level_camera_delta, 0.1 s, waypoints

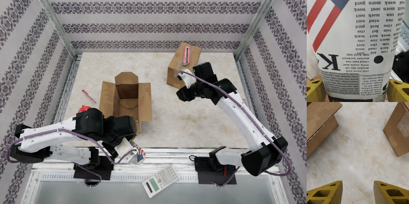R 131 686 454, -42 78 47, 76 1 65, 34. L -119 699 205, 25 97 4, -68 20 -71, 62. Camera 934, -1 87 50, 100 1 0

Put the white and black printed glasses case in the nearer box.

R500500500500499500501 L502438561486419476460
